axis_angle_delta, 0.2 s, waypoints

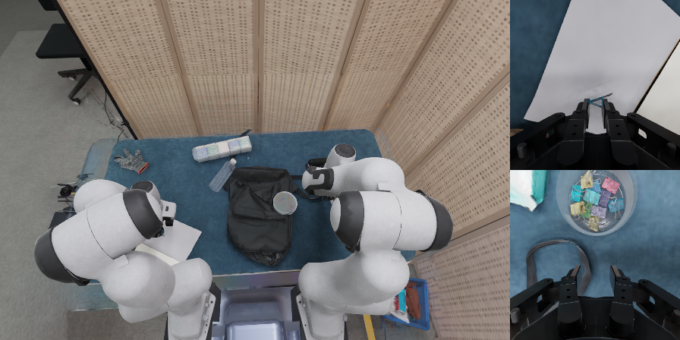R 415 -304 96, -1 -1 -100, -100 -5 1, 37. L 265 408 46, -13 10 -99, -99 -5 13, 16. Camera -96 2 1160, 51 0 -86, 0 -100 0

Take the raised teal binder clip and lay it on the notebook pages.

right position: 0.0 0.0 0.0; gripper: 3.7
left position: 0.2 0.1 -0.6; rotation: 0.37 -0.92 0.15 0.4; gripper: 0.0
